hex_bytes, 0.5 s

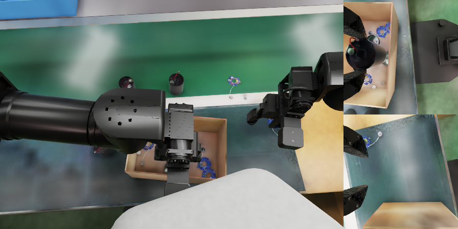R 293 709 252, 0 100 0, -99 0 15, 54. L 15 623 123, 0 100 0, -100 0 4, 59. Camera 861, 0 93 38, 100 0 0

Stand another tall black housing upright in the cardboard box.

71F6E789880C7F59EA6C17D36888177FF81085C712
